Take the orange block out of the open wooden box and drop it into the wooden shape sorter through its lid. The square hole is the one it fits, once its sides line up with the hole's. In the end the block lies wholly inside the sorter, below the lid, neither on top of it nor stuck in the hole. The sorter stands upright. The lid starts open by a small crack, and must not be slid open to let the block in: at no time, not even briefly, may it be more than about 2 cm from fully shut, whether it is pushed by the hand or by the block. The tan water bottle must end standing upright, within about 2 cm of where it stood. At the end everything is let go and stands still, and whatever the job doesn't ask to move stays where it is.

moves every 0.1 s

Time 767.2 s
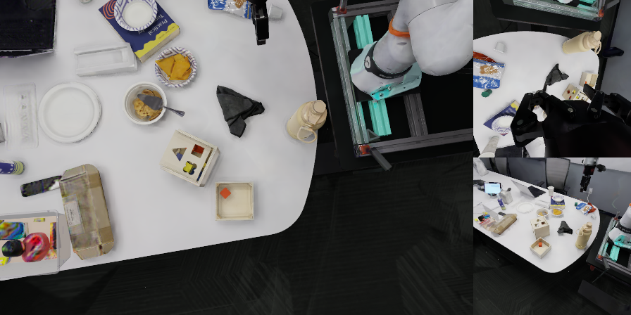C585 R516692350509596473514472405088e620582353

R497501484501504501495
R495502469503507502495
R491507446505512504492
R489512429506516505495
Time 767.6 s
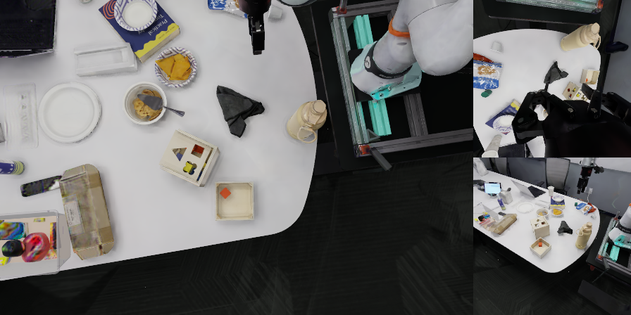C585 R513694341506597476508475403080e619581351

R490518420507519506492
R491522418507520506495
R490528420507521506492
R489534422507522506495
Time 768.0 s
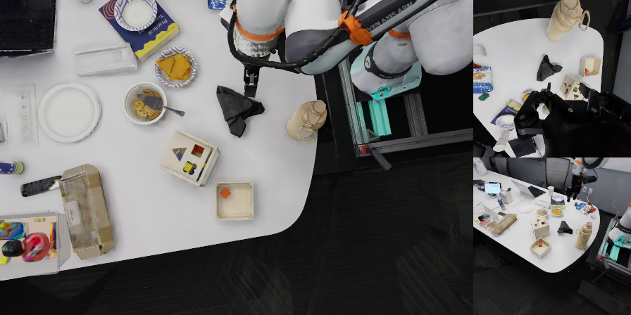C585 R510700316496599484492483402071e616581347

R487540424507522506492
R486544426507522505495
R485548428508521505492
R483548429507520505495
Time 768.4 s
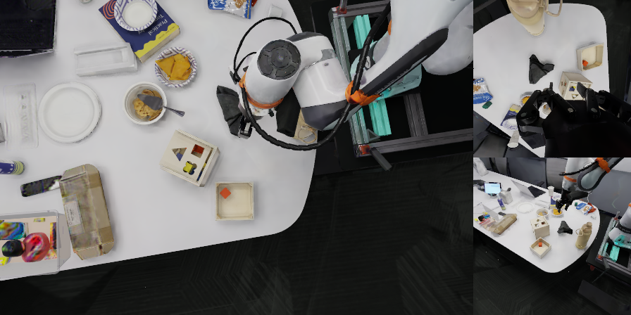C585 R508710297487599493474490404063e606581340

R484535448504515503500
R482536451504515503495
R483525468502512502495
R482532457504515503500
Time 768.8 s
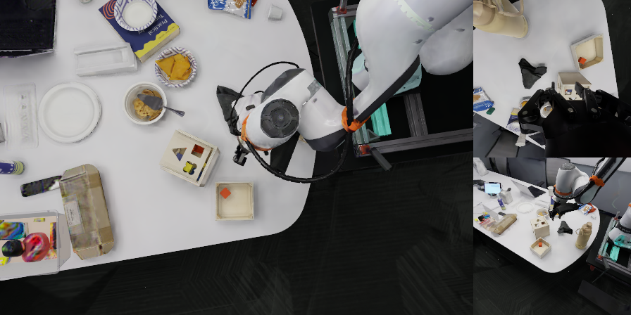C585 R506721282483599501462494408054e591584334

R483541446505517504495
R483551434506519505495
R484561430507521504495
R481566431508522505500
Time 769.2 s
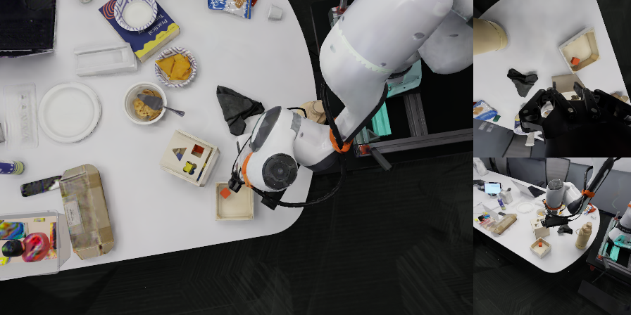C585 R504732266479597508447496415049e576591325

R479567438509521505500
R478566443509520506500
R479561454507514505500
R480555462505509504500
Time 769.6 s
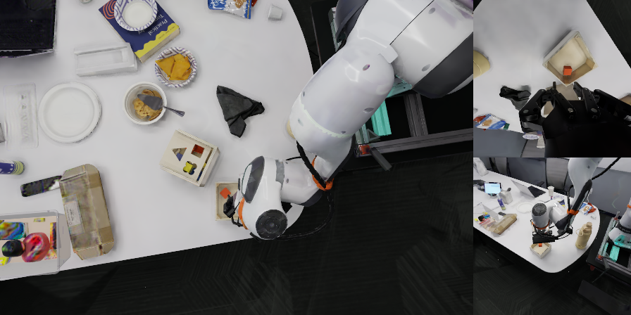C585 R502752247479596519432500427049e563608307

R482545475504505503500
R484537484503503503500
R487523492503502502500
R490512496502501502500
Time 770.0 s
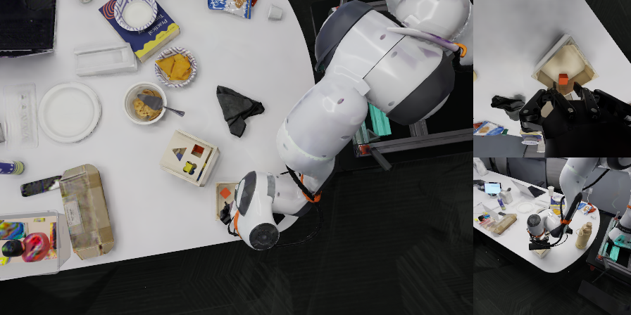C585 R499763242479595521430500429049e558618300

R492504498502501502500
R494500499502501502500
R495499500502501502500
R496500500502501502500
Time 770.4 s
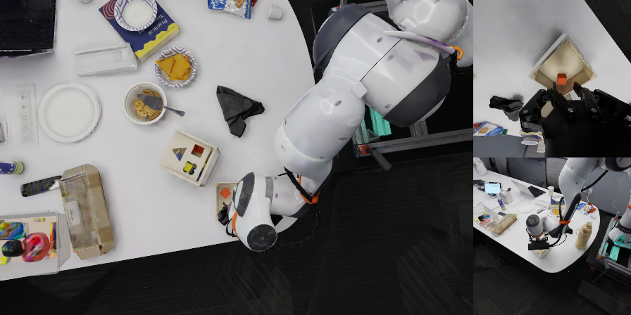C585 R498764242479595521430500429048e558619299

R497501500
hold
hold
hold
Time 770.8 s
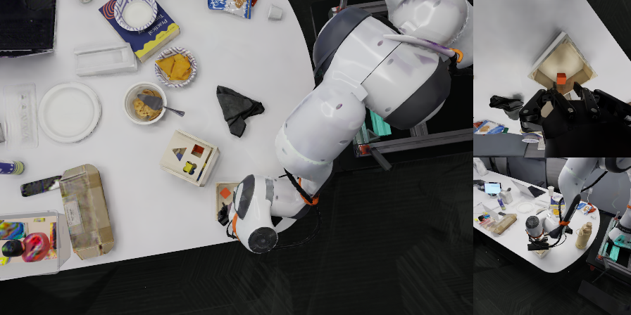C585 R497764242477595523429500429048e558620298

hold
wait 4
R499505502
R497510504500499500500
R494519505
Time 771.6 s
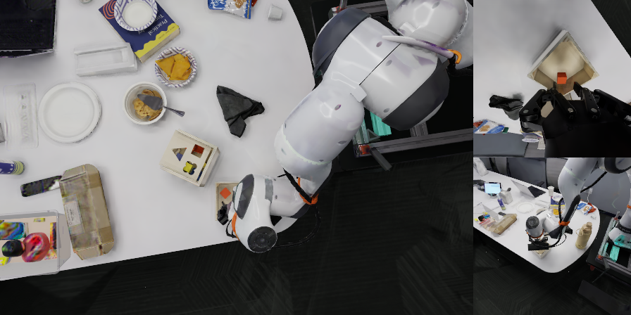C585 R497764242477594523429500429048e558621298

R493524505
R493522501
R494521499
R494518497
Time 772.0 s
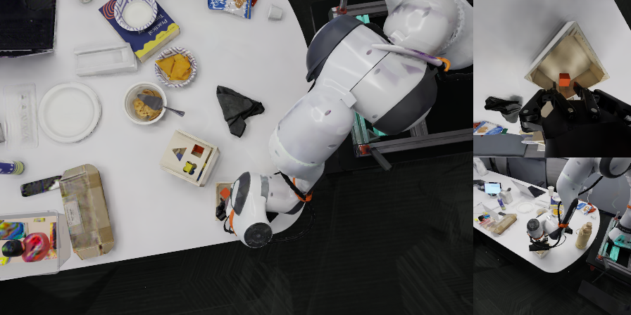C585 R495770245477594525429502429048e556624297

R495516497
R496512497
R497511497
R497510497
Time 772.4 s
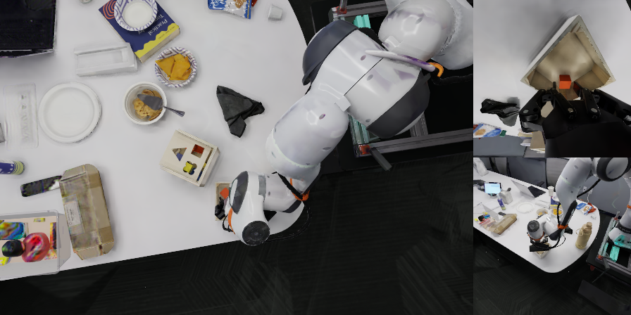C585 R494774246477594525429502429048e555627296

R497511498
R498509497
R499508498
R500508498
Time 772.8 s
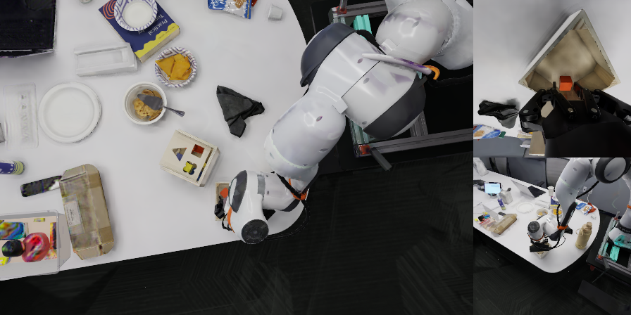C585 R494776246477594525429502429048e554629296

R500506498
R500504497
R500503496
R500502496
R500502496
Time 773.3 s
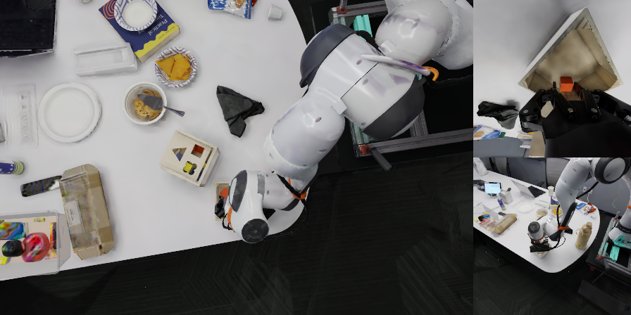C585 R494777246477594525429501429048e554629296

R500502496
R500502498
hold
hold
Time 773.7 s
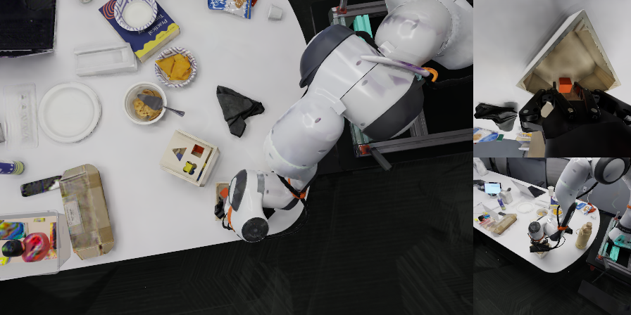C585 R494778246477595523430500429048e554629296

hold
hold
hold
R501499500500500500460
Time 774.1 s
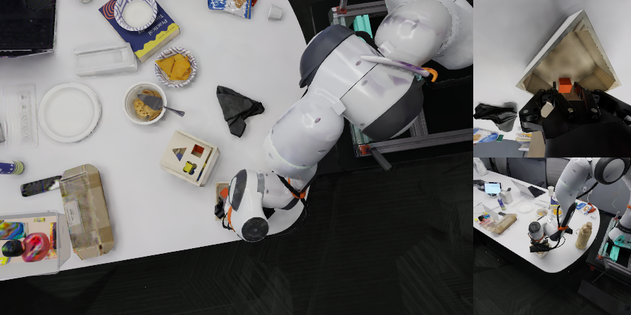C585 R494778246477595523430500429047e554630296

R501499500500500500460
R501499501500500500460
R501499501500500500464
R500499501500500500470
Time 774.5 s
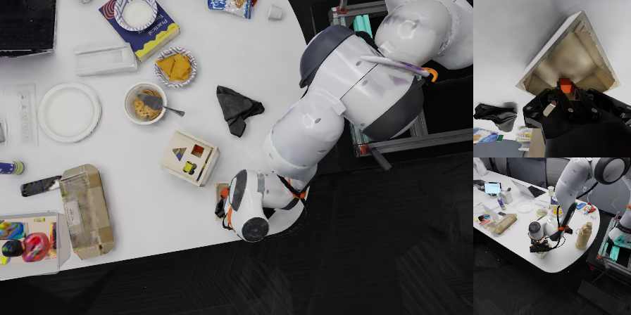C585 R494778245477595523430500429029e554629296

R500499501500500500470
R501499501500500500470
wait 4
R502488500
R503477498
R503458499
R504442501
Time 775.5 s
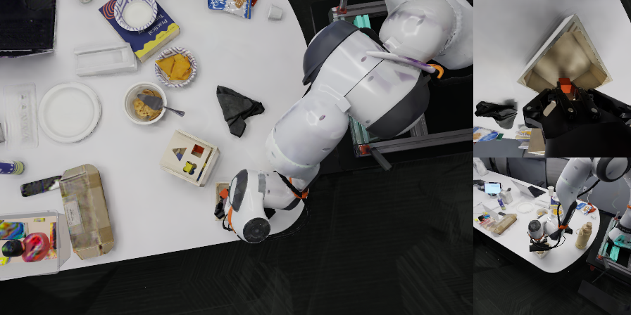C585 R493773245475594521430498429029e556626297

R501429511501495498490
R499422520502490497490
R492424535502486497490
R486430547502485496490
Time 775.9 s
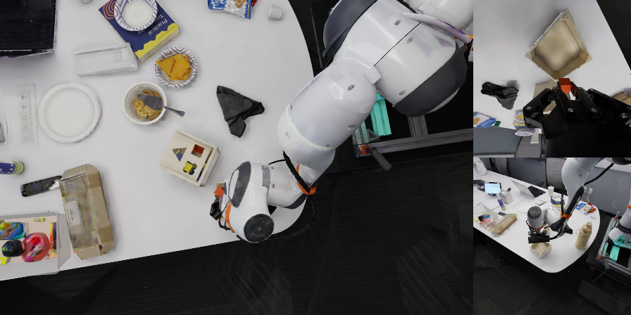C585 R489752248472594519436497423029e561612304

R480443558502484496490
R475453562501483496490
R474470560501484496490
R474482557500484496490
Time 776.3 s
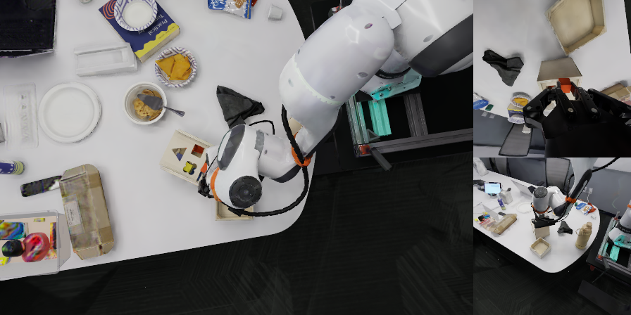C585 R479739266470594517448499415029e563602316

R478495547500487497490
R480504539500488497490
R485510527500492498490
R488512518500494499490
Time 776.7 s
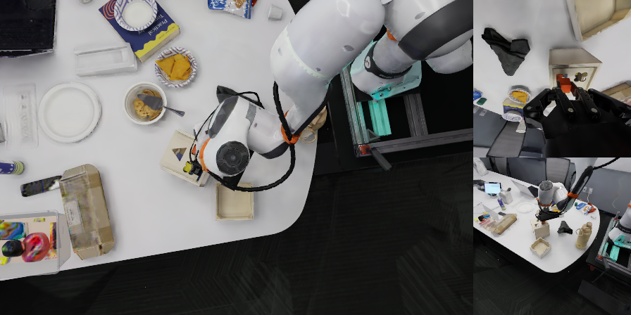C585 R474739278471594514454499411029e562601322

R491510508500495499490
R493507502501496499490
R494504499501496499490
R493501499500497499490
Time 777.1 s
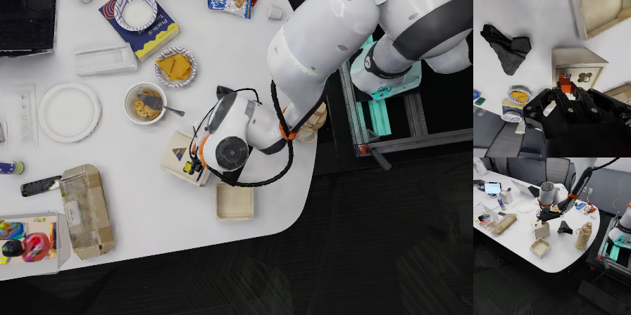C585 R474741281471595514456500410029e561601322

R493501499500497499490
R493501499500497499490
R493501499
R494501498
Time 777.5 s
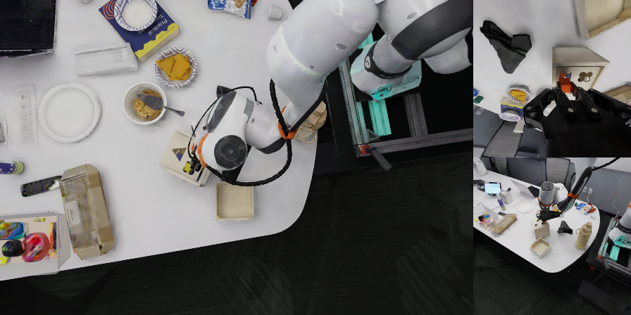C585 R473741281470595514458500409029e561602322

R496502497
R499502497
R500501497
hold
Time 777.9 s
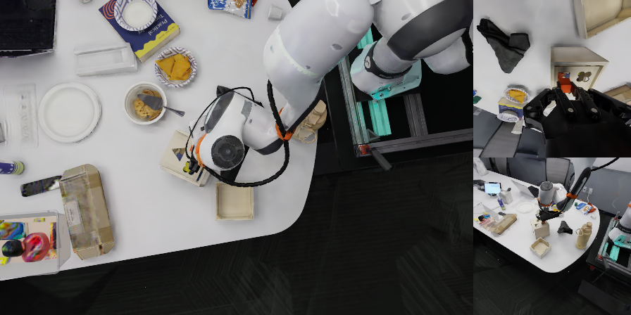C585 R472742280471595513458500409029e560602322

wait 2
R501499502
R501499502
R501499502
R501499502
R501499502
R501499502
R502502501
R502504499
R502507499
R502510499
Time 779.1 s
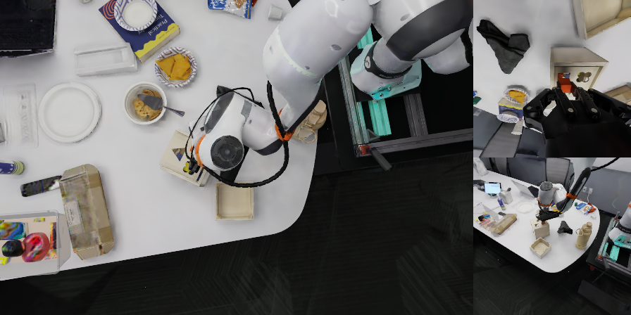C585 R472742280471595513458500409029e559603322

R501510498
R500510498
R498509497
R497507497
